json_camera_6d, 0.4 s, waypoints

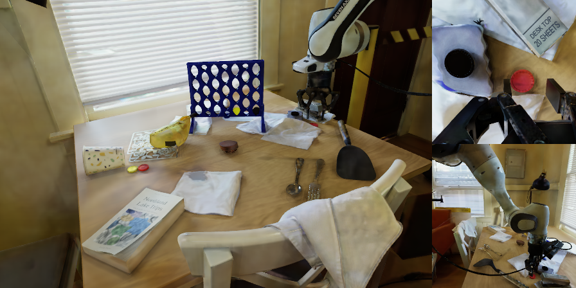R 356 -100 994, 8 88 48, 92 13 -38, 46. Camera 451, -7 -88 -48
{"arm": {"position": [0.356, -0.100, 0.994], "rotation": [0.389, -0.467, 0.794, 0.918, 0.126, -0.376], "gripper": 0.046}}

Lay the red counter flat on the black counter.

{"arm": {"position": [0.353, -0.090, 0.995], "rotation": [0.391, -0.471, 0.791, 0.917, 0.124, -0.379], "gripper": 0.046}}
